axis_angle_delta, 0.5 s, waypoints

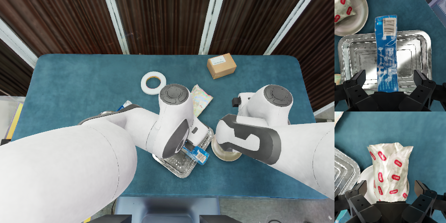R 413 -287 79, 0 0 -100, 0 -100 0, 85. L 372 -74 104, -11 -13 -99, -77 64 0, 85. Camera 199 -19 834, 37 1 -93, 0 -100 -1

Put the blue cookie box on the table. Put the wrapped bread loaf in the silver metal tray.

right position: 0.2 0.1 -5.1; rotation: -0.60 -0.43 0.68 0.2
left position: -0.2 -1.3 -5.9; rotation: -0.83 0.15 0.53 0.9
